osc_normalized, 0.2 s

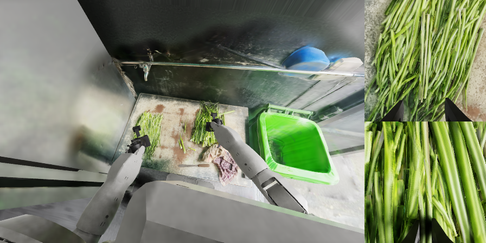R 544 -54 66, 31 2 -95, 12 -99 2, 12. L 323 386 150, 45 26 -85, 49 -87 0, 39. Base. Head 13 66. Camera 140 75 943, 42 10 -90, 22 -97 0

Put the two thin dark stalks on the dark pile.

[0.039, -0.024, -0.015, 0.012, -0.010, -0.015, 0.87, 0.000, 0.000, 0.000, 0.000, 0.000, 0.000, 0.11, 0.000, 0.000, 0.000, 0.000, 0.000]
